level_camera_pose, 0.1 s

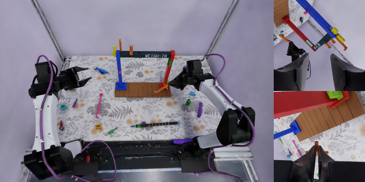R 216 721 561, -30 73 61, 62 63 -46, 6. L -227 576 493, 41 52 75, -30 -70 65, 41. Camera 899, 2 82 57, 100 -2 0
R554680390470573561562563454006 L443644373541552575470430565041

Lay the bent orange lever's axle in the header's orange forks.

R543675392460563567571567480000 L444645373543552574470431566041
